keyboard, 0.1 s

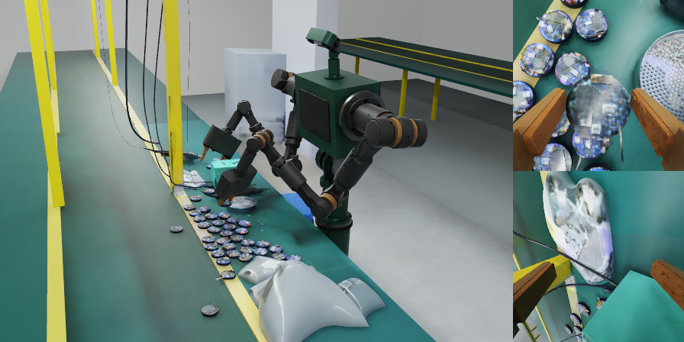R -200 750 2165, -52 83 -19, 79 55 27, 72. L -112 763 1776, -38 86 33, 67 1 74, 45. Camera 832, 0 34 94, 100 0 0

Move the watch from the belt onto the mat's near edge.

R> x1 L> d34 f2 w4 e6 x4
